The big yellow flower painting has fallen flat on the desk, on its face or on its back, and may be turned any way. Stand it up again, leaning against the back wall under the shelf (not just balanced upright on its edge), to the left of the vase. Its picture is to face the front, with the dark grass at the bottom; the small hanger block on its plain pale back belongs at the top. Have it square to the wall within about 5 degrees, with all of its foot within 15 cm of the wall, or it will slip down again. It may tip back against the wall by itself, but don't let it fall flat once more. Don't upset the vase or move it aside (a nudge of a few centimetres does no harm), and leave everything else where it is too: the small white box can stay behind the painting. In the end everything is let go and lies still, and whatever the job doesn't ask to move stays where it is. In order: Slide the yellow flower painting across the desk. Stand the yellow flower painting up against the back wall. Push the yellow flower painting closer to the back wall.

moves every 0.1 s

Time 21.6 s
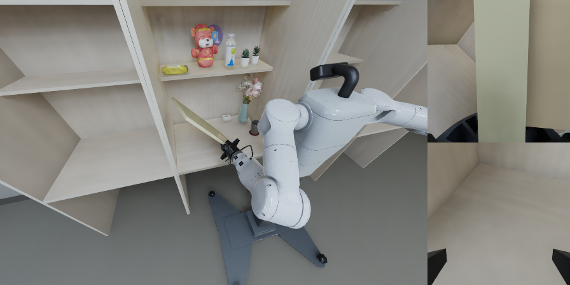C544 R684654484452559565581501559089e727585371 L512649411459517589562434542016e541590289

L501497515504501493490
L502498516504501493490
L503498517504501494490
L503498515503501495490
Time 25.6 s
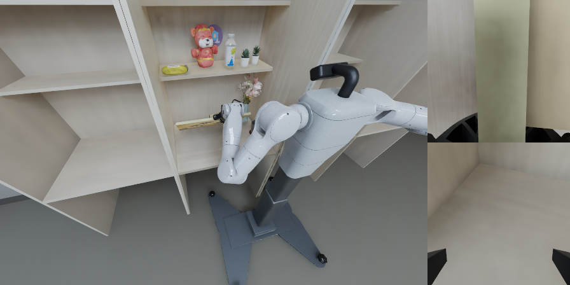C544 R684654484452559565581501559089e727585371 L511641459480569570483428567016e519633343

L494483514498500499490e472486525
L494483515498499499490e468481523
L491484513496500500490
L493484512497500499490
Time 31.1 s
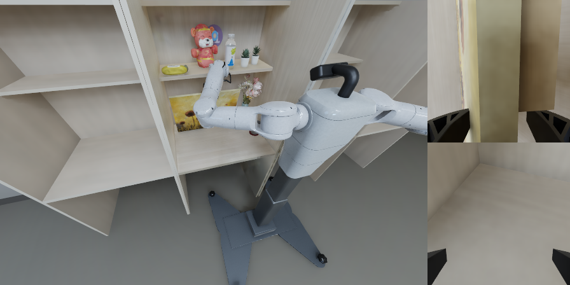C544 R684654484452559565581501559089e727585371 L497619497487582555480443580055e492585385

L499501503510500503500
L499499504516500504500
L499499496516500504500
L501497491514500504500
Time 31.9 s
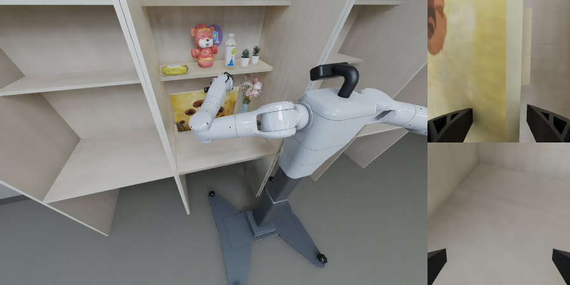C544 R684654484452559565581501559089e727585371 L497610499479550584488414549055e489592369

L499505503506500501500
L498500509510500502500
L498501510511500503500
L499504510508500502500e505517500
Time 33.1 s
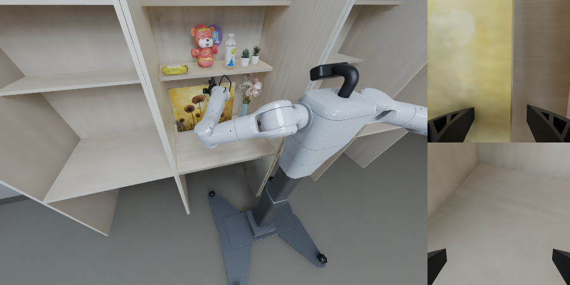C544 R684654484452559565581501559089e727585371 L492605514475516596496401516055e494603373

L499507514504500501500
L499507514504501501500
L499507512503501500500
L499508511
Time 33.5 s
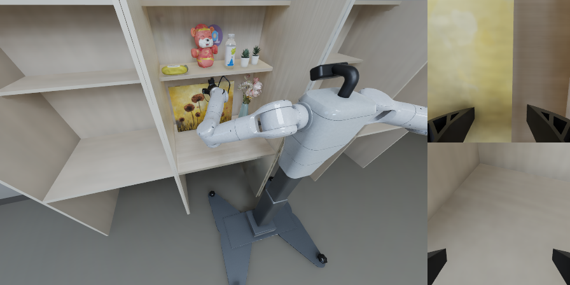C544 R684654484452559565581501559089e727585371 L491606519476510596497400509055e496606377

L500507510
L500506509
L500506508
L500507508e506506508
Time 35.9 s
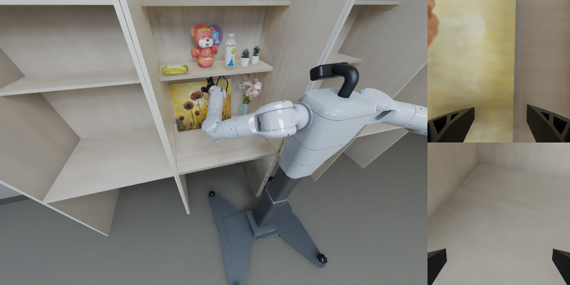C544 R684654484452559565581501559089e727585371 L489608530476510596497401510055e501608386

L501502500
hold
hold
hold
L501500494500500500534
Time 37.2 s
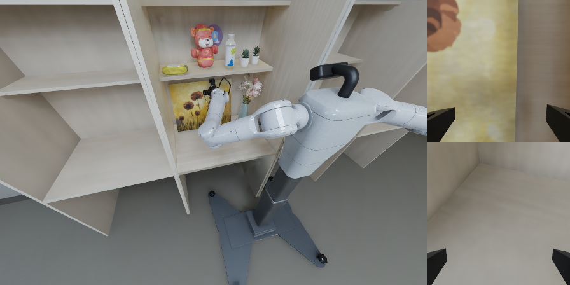C544 R684654484452559565581501559089e727585371 L492608519476511596497401510089e497608376

L500500492
L501498490
L501498489
L500498490
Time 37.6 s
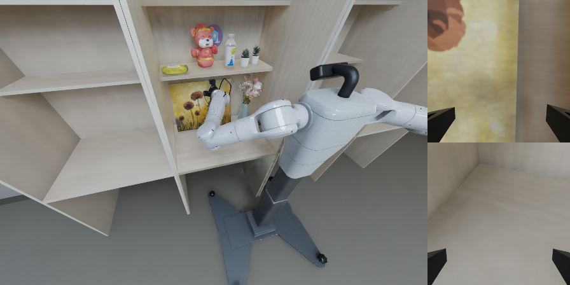C544 R684654484452559565581501559089e727585371 L493609515476511596497401510089e496608373

L500499492
L500498492e500503493
L500498493e500504493
L500499494
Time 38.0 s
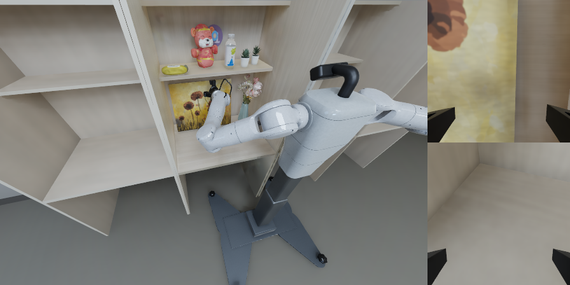C544 R684654484452559565581501559089e727585371 L494608513476511596497401510089e496608370

L500500494
L499499494
L500499495
L500498495
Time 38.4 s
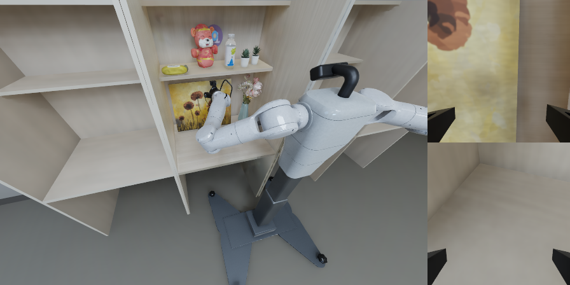C544 R684654484452559565581501559089e727585371 L494609511476511596497401511089e495608369

L500498495
L499498495
L499498495
L499498495
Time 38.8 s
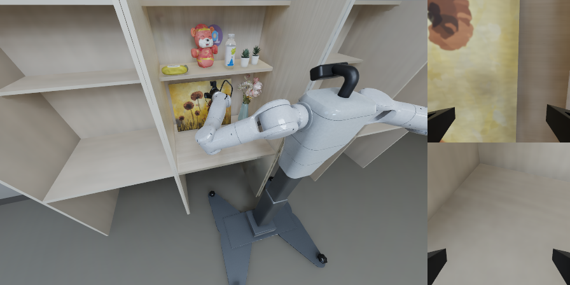C544 R684654484452559565581501559089e727585371 L495609509476511596497401510089e495608367

L500498495
L500498494
L499498495
L498498498
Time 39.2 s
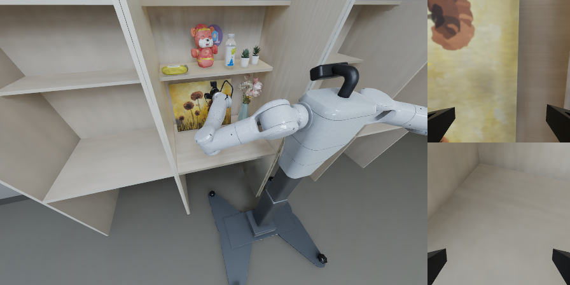C544 R684654484452559565581501559089e727585371 L495609507476511596497401510089e494607365

L499498499
L499497500
L499498500
L498498500
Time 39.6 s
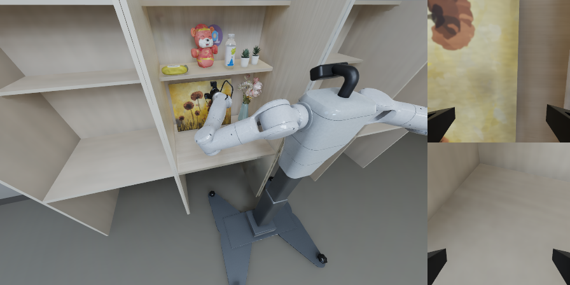C544 R684654484452559565581501559089e727585371 L495609507476511596497401510089e494607365

L499498500
hold
hold
hold
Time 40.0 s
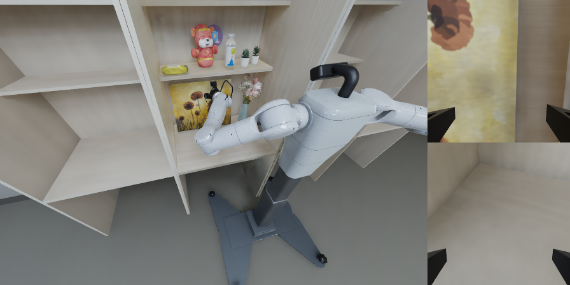C544 R684654484452559565581501559089e727585371 L495608507475511596497401510089e494607365

hold
hold
hold
hold
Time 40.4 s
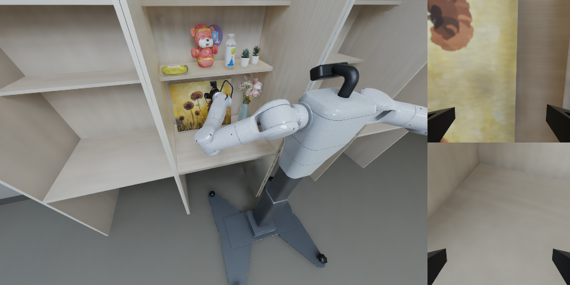C544 R684654484452559565581501559089e727585371 L495608507475511596497401510089e494607365

done
